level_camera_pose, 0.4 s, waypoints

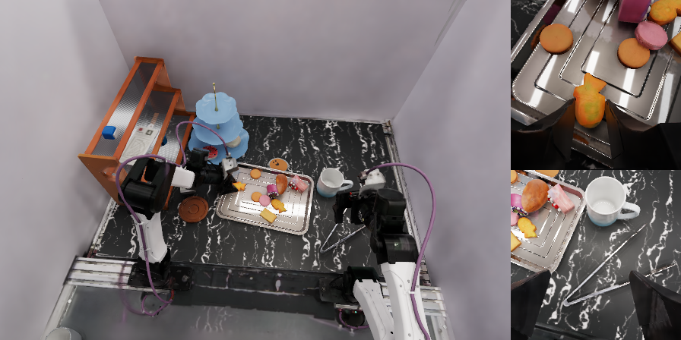R 308 766 392, -12 53 84, 99 0 15, 91. L -56 948 562, 86 47 20, 25 -4 -97, 36. Camera 973, 2 83 56, 100 -2 0
R577692348488553584599500515091 L486737391586547520525496403036

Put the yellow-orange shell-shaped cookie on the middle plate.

L487724392587545521525499403031
